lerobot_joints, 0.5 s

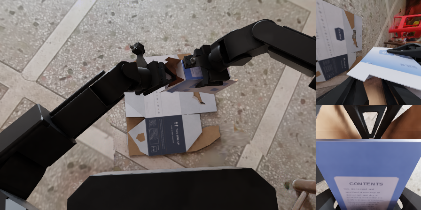R joints -75 28 100 -70 -56 51 32, 466 -88 311, -6 42 -90, 99 16 1, 64. L joints 44 -26 -61 88 114 37 -38, 458 1 300, 14 -74 -66, 10 -65 75, 51. Camera 226 64 950, 23 -5 -97, -5 -100 4
{"right_j1.pos": -75.4, "right_j2.pos": 28.2, "right_j3.pos": 99.5, "right_j4.pos": -70.0, "right_j5.pos": -56.2, "right_j6.pos": 50.8, "right_j7.pos": 32.0, "right_grip.pos": 64, "left_j1.pos": 43.9, "left_j2.pos": -25.8, "left_j3.pos": -60.7, "left_j4.pos": 88.1, "left_j5.pos": 114.4, "left_j6.pos": 37.2, "left_j7.pos": -37.7, "left_grip.pos": 51}

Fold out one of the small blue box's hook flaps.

{"right_j1.pos": -75.5, "right_j2.pos": 27.9, "right_j3.pos": 99.9, "right_j4.pos": -69.4, "right_j5.pos": -56.1, "right_j6.pos": 51.4, "right_j7.pos": 31.6, "right_grip.pos": 50, "left_j1.pos": 40.9, "left_j2.pos": -30.5, "left_j3.pos": -59.2, "left_j4.pos": 87.8, "left_j5.pos": 112.3, "left_j6.pos": 33.1, "left_j7.pos": -40.7, "left_grip.pos": 51}
